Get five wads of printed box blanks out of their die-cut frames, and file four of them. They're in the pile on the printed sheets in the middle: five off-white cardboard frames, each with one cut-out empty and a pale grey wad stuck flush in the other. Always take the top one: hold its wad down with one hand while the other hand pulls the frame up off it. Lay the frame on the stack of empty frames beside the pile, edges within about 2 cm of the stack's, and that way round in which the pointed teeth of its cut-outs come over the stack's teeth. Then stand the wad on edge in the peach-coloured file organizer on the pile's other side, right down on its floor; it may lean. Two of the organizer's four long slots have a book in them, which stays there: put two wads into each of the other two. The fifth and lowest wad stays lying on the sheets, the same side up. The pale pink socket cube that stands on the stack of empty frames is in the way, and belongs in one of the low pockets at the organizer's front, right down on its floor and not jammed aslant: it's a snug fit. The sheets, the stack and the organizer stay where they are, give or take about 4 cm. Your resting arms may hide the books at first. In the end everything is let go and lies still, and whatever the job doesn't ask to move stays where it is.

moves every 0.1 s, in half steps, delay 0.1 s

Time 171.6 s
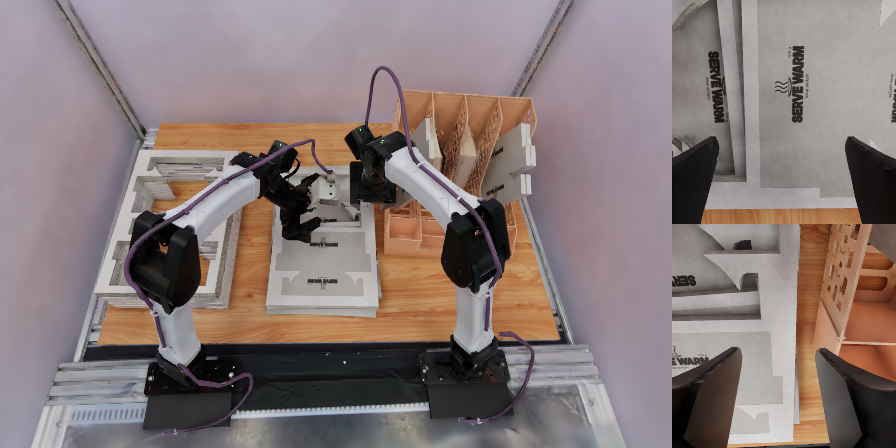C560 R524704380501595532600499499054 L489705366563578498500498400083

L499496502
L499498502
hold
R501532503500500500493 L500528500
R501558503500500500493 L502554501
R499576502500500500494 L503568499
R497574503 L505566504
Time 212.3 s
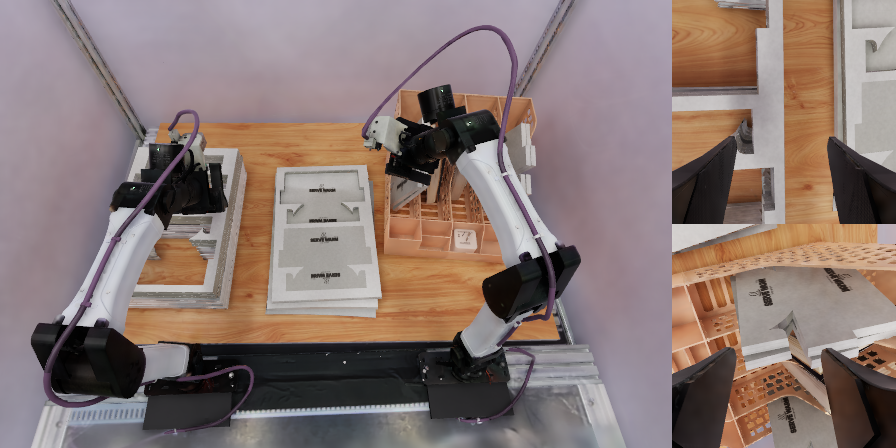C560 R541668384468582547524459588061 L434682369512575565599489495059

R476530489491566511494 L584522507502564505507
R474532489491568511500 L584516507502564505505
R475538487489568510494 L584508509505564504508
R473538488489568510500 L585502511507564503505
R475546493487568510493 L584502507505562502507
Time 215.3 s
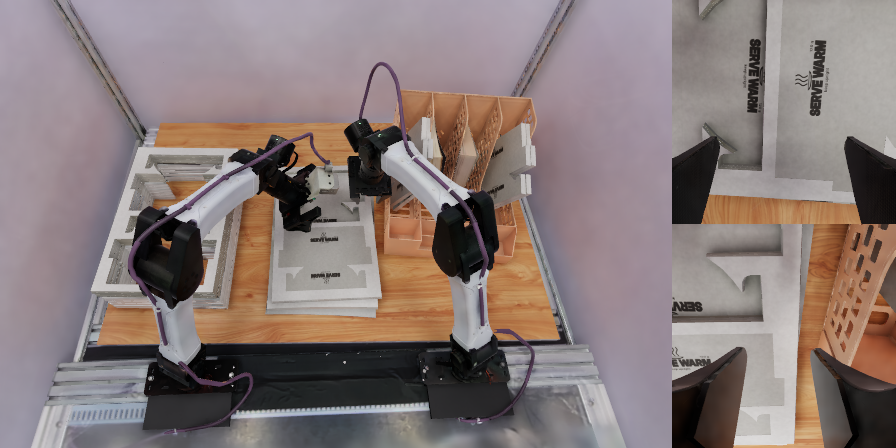C560 R522707387499595532600500505047 L488706374561579508510502401083

L517506472493510497500
L517506472491510496500
L515506476493508497500
L508508482492506499500
L502508490
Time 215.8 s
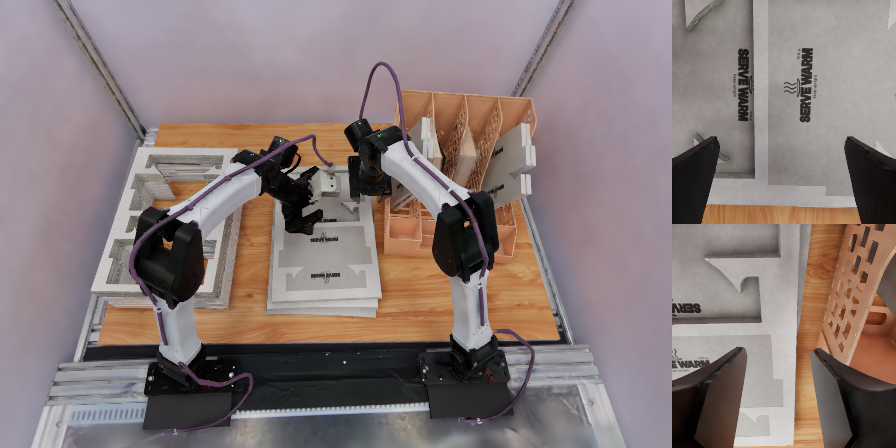C560 R523707387499595533600499505047 L490706372563578504506500400083

L498508495
L498504499
hold
L498496504
L498496504
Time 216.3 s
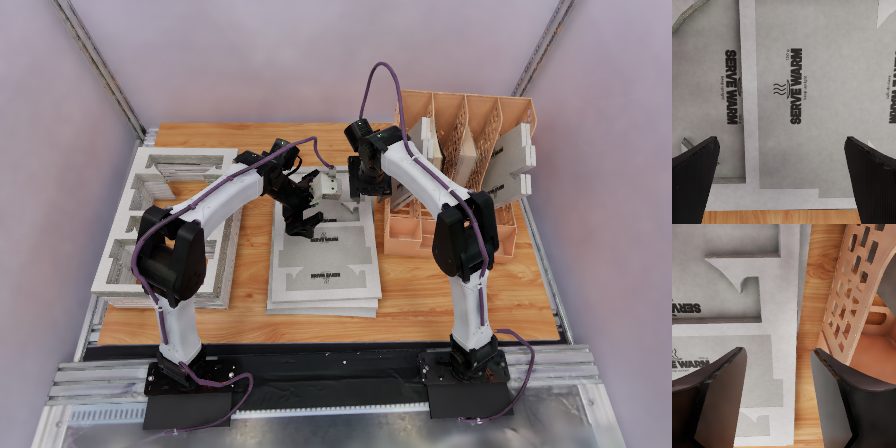C560 R523707387499595533600499505047 L490707370563578501505497400083

L498496504
L500496504
L500496504
L500496504
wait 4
R500528500 L497532501
R500556500 L497558501
R500574500 L496576500
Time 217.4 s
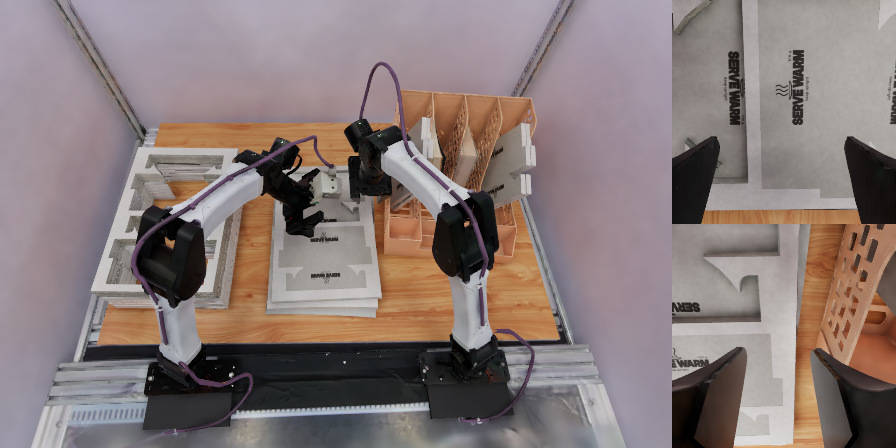C560 R523708387499595532600499505047 L490707371563578502505498400083

R499580497 L498586499
R496566505 L501576503
R494558508 L504560506505500498500
R495546506 L501542507506500496500
R496544505 L501536507505500498500
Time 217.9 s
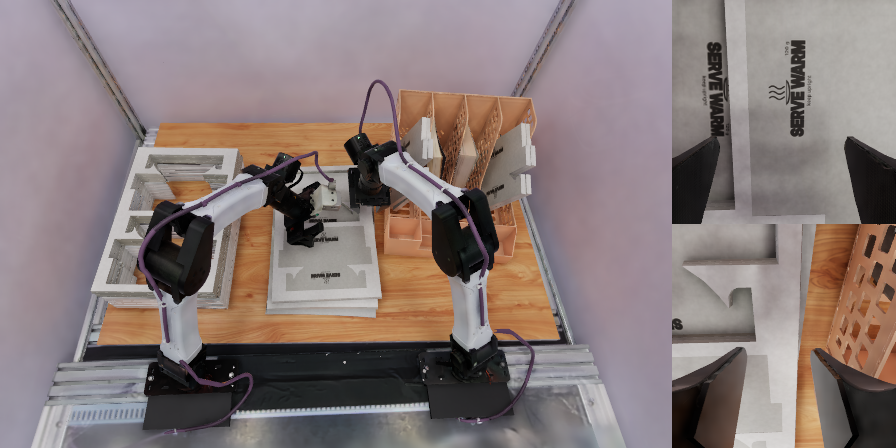C560 R523718386500595532600499505047 L490719370562578500505496400083

R497544501 L500534504
R501544498 L500536500
R502542496 L497536497
R502540496 L495534496
R500538496 L496534498
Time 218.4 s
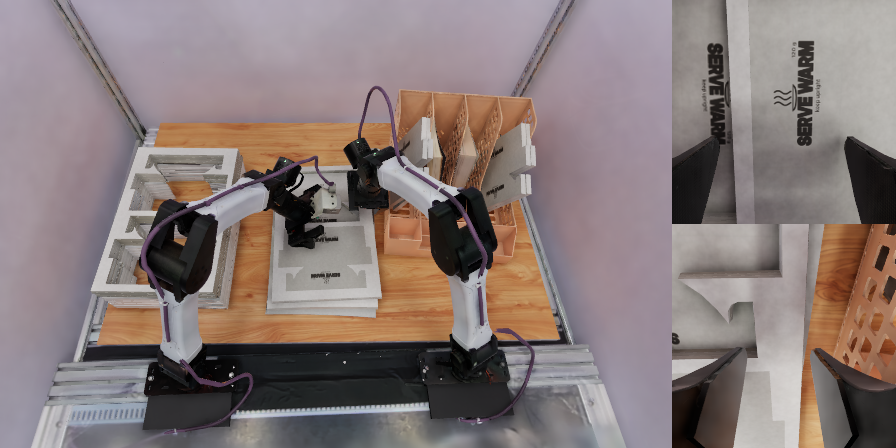C560 R523722387499594533600500505047 L490723370563578501505498400083

R502540495 L495536498
R503538493 L495532496
R502532495 L495528496
R501528494 L495522496
R503524493 L495520496
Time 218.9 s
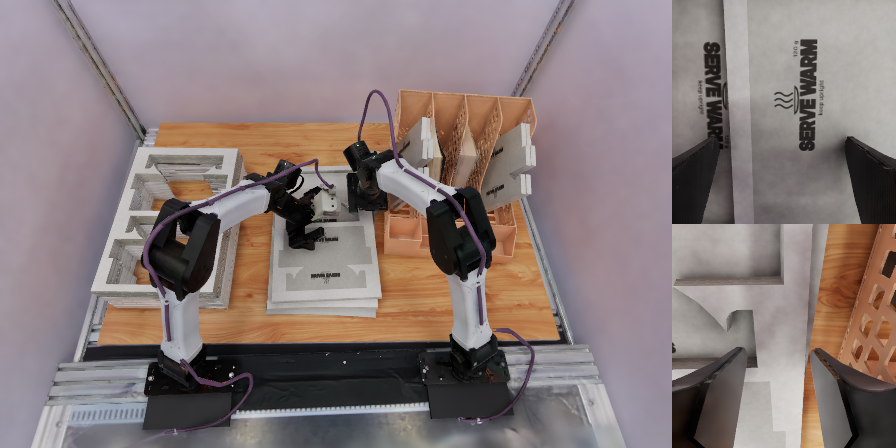C560 R522724387499594533600500505047 L490725371563578501505498400083

R503524493 L495520496
R503524493 L495520496
R503520493 L495518496
R502514496 L495516496
R501506498 L495516496
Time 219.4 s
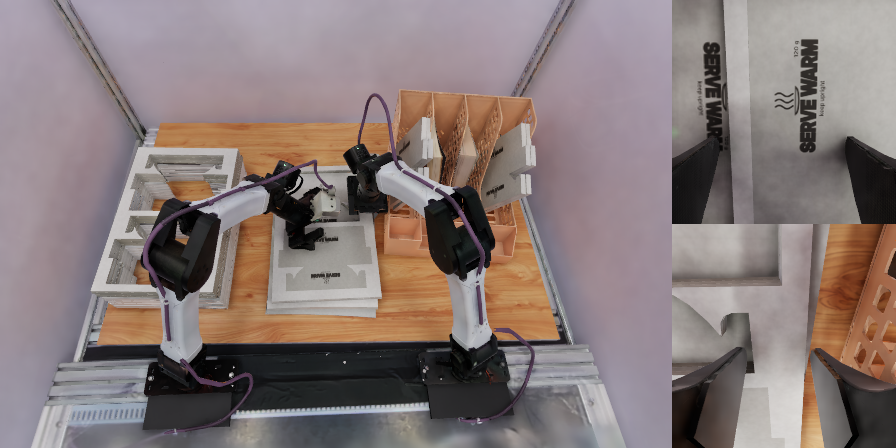C560 R523727387499595532600499505047 L490725371564577502505498400083

L495516498
L493514497
L493514497
L493514497
L495516496
L495514498
L495514498
L493514497
R500498500500500500460 L493516497
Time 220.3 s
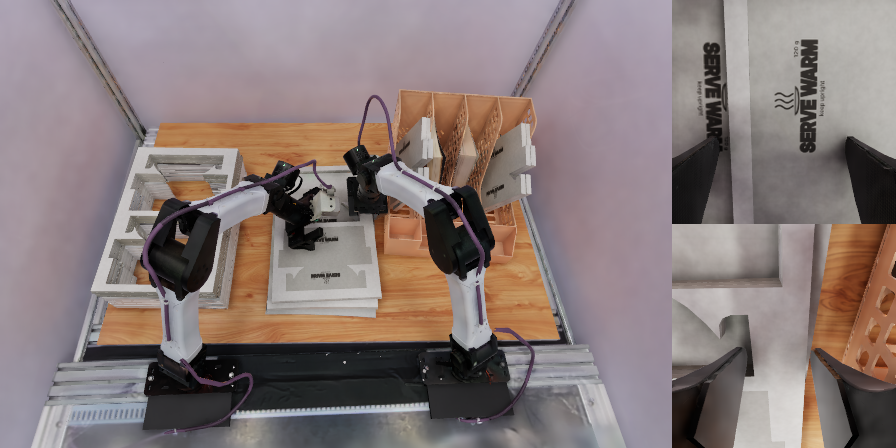C560 R523728387499595532600499505047 L490725371565576501505498400083

R501498498500500500460 L491518496
R500498500500500500464 L490518498
R497498501499500502467 L490518498
R497498501499500502467 L490518498501500507500
R496498500499500502467 L491518496501500507500
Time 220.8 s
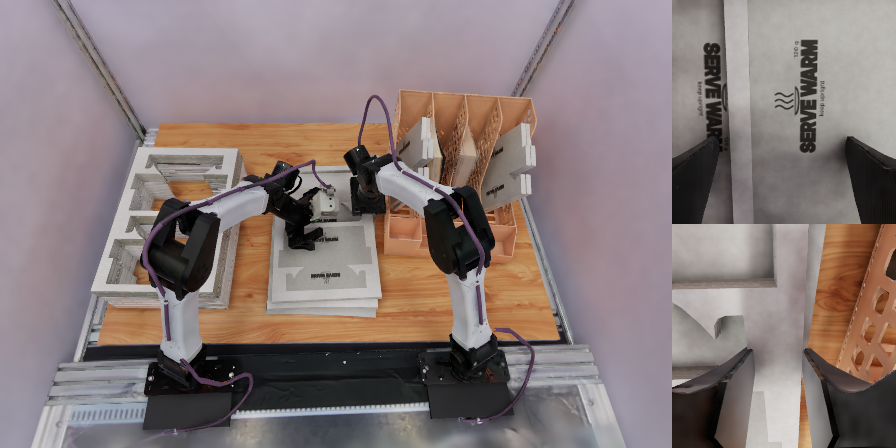C560 R524728387500595533600498505034 L490725371565576501505497400083

R496492500 L491516496501500507500
R496488500 L490516498501500507500
R497482501 L490516498501498507500
R497478501 L490516498501498507500
R497470501 L490516498501498507500
R496464500 L487516499501498507500
R495458502497500503490 L487516499501498507500
R495448502 L490506498501498507500
R494440504495500502490 L492498499500498509500
R492446503 L492498499502498510500
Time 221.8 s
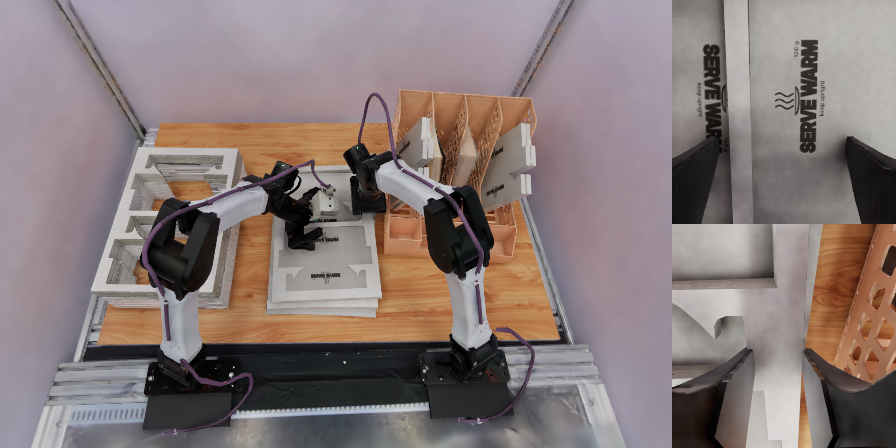C560 R524726386501595530600497504034 L490725370566575501505497400083

R492454503 L489498500502498510500
R493468501 L489498500502498510500
R491472505502498505490 L489498500502498510500
R490472507502498505490 L489498500502498510500
R490472507502498505490 L489498500502498510500
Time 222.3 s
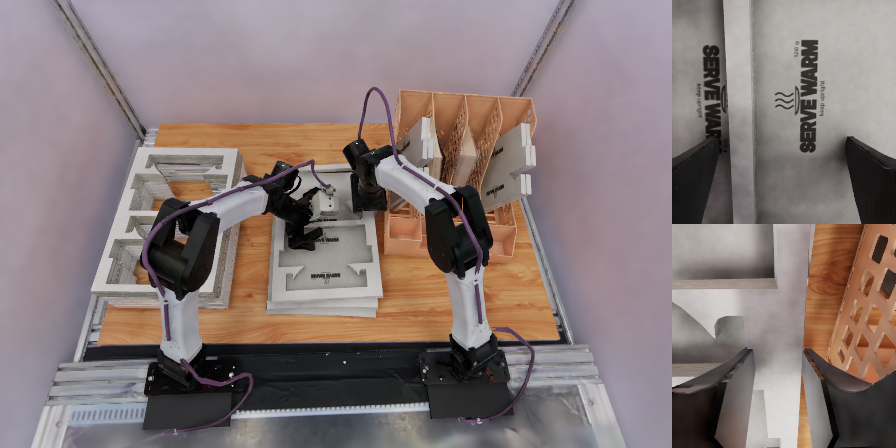C560 R524723386503596528600496504034 L490725370566575501505497400083

R490474507502498505490 L489500500502498510500
R491482505502498505490 L491498500500498509500
R494488504 L491498500501498507500
R498492505 L491498500
R498492505 L491498500
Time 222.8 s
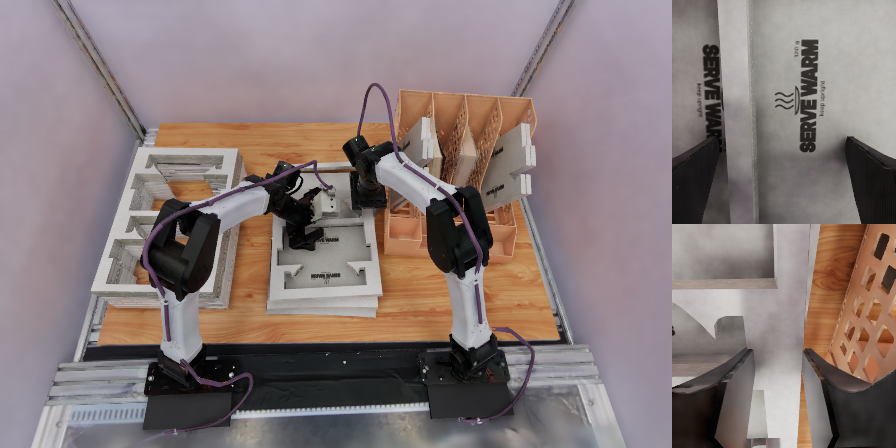C560 R523721386501596527600498505034 L490725370564577502505498400083

R499492506 L493498501
R499492506 L496498500
R499492506
R499492506
R499492506
R498492505
R498492505
R498492505
R498494504
R500494504
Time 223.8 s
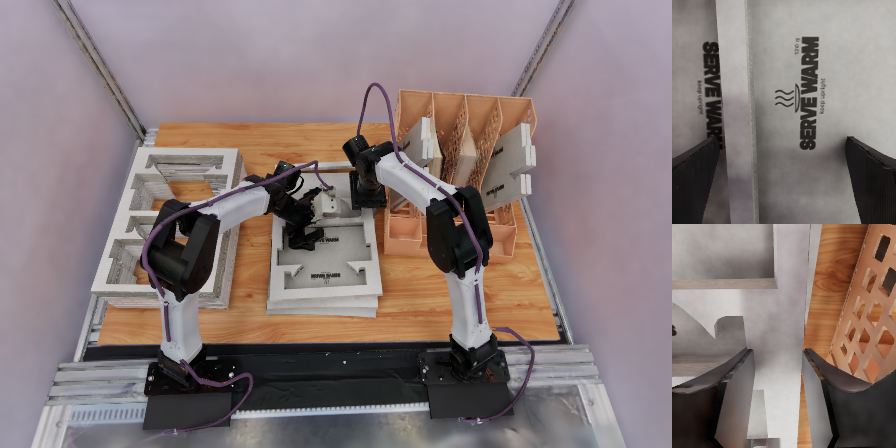C560 R523721386500596528600498505034 L490725370563578502505499400083

R501496503
R502496501
R500496500
R500496500
hold
hold
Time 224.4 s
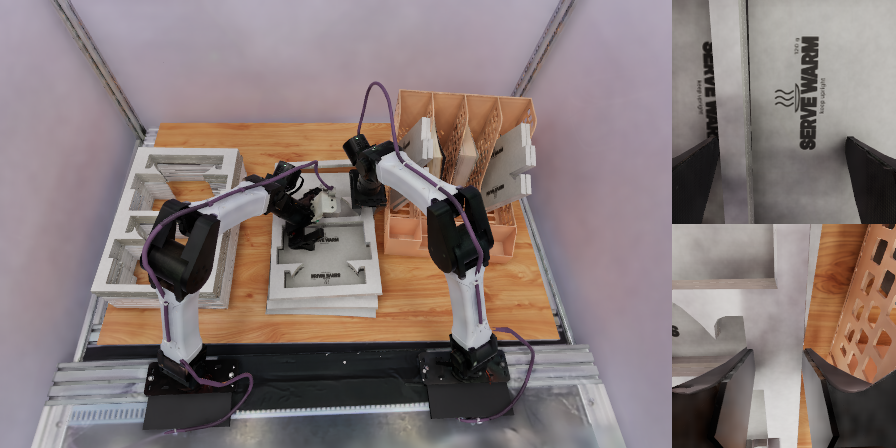C560 R523720386500596529600499505034 L490725370563578502505499400083

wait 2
R500502500499500502490 L501480503
R502502501 L502464505
L503452508
R502502501500500504490 L507458518
L517464530505502494500
L521472538506502492500
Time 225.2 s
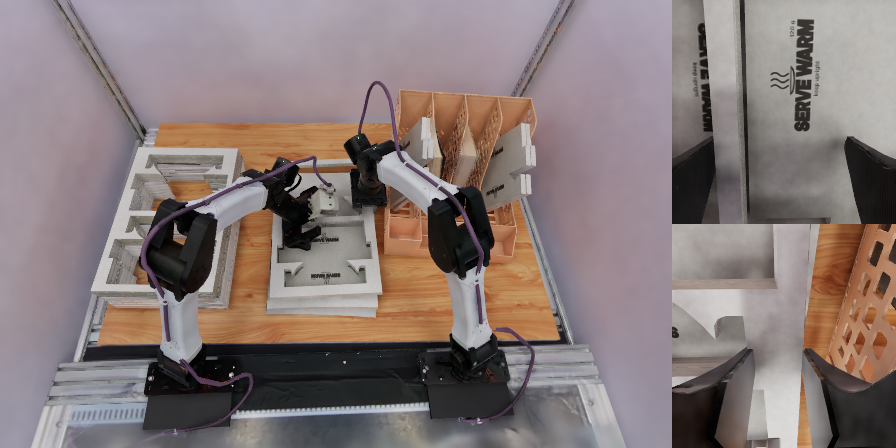C560 R523720387499596529600499505034 L487723370560580500506496400083

R501506494 L521484536506502492500
R501512492 L521496531503502493500
R504516491494498499490 L523506528501502494500
R506514492 L524508526501502494500
R505510494 L523508523501502492490
